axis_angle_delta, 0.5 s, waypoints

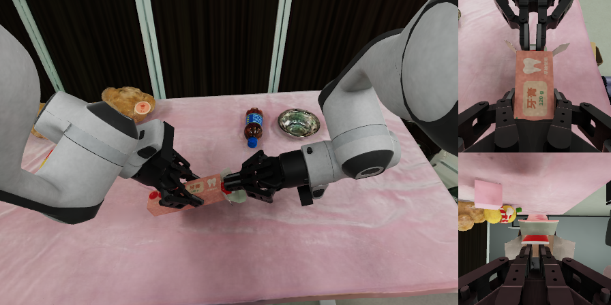R 412 -34 166, -6 96 -27, -100 -6 0, 10. L 404 47 145, 4 -68 -74, -100 -6 0, 43. Camera -12 -18 725, 67 -1 -74, 0 -100 1

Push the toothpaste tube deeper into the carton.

right position: 0.4 -3.4 -1.0; rotation: -0.87 -0.05 0.48 1.5; gripper: 1.0
left position: 0.1 0.7 -0.8; rotation: 0.91 0.08 0.40 0.8; gripper: 0.3
